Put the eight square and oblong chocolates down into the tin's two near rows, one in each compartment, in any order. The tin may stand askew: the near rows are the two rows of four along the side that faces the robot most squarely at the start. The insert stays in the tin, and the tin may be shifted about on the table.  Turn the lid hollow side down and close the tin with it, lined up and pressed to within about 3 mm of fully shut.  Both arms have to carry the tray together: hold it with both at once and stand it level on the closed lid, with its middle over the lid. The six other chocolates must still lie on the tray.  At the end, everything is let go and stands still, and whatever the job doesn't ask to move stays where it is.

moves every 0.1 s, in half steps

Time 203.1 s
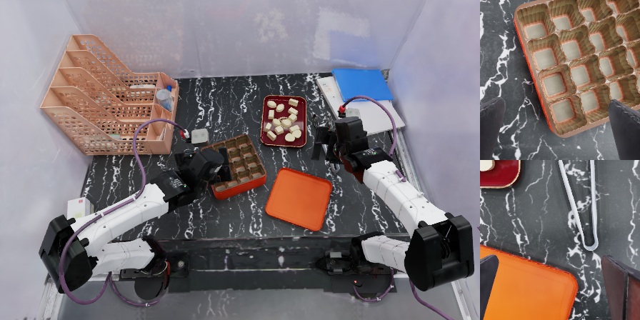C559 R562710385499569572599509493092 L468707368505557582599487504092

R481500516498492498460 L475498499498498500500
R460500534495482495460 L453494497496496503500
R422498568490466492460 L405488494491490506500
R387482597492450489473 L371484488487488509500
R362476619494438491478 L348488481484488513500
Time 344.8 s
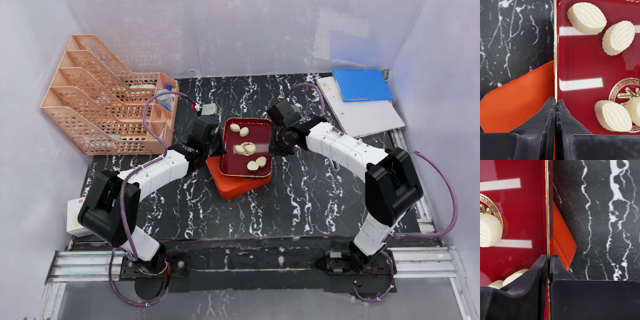C559 R514714386479586546596528491004 L474716395522560577596474493003

R439490438513508506498 L447478445510504490498
R459510459511508506498 L467498466508504490498
R477528474509508506498 L484514483506506491498
R491530494511508506498 L498518502508506490498
R497528505513508506498 L505514513508504490498
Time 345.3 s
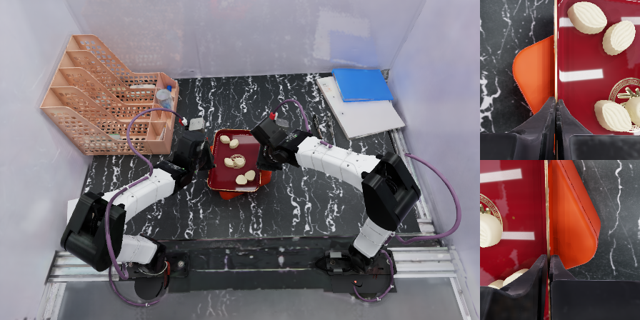C559 R507719378479585548595528491004 L467720386522559578596474492003

R500516508511506506498 L507504515508504490498
R501510506509506504498 L509500513504504491498
R503504506507506505498 L510500510500504492498
R503502504507506503498 L510498508500502490498
R503502504507506503498 L510498508500502490498
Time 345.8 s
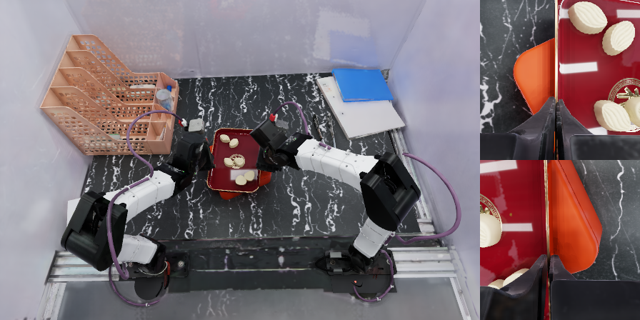C559 R507720378479584549595529491004 L467721387523557579596474491003

R503502504507506503498 L510498508500502490498
R503502504507504503498 L509498506498502492498
R501502504505504503498 L507500505498502492497
L506498501
L506500501
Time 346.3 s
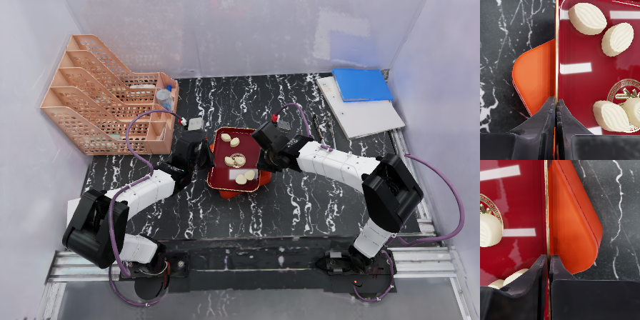C559 R507720379478583552594531490004 L467721388525556579595471490004

L504500499
L504500497
R500502500500500500522 L504500497498500498522
R500502500500500500522 L504500497498500498522
R500500500500498498520 L504500497498502500520
R504500497 L490502500502500510500
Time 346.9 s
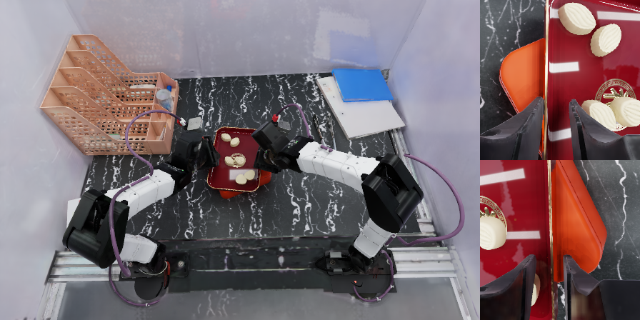C559 R507720379477582553594533489025 L470720388529555578593464491025

R505502495499496494500 L486504501503500514500
R505502495499496494500 L484504501503498514500
R505502495499496494500 L486504501502500512500
R511480496502498500500 L480482502508496509500
R519460494507500505500 L476462501513494504500
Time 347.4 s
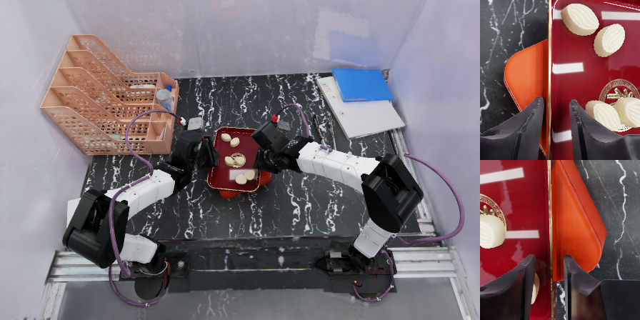C559 R507720379477582553594533489025 L469720388528555579594467490025

R529422494515502513500 L465424501524492495500
R540388494523504522500 L459392500532488488500
R542392496522506520500 L459400498530488488500
R540412496518506517500 L462424495522490490500
R530460498507504507500 L474472493509494496500
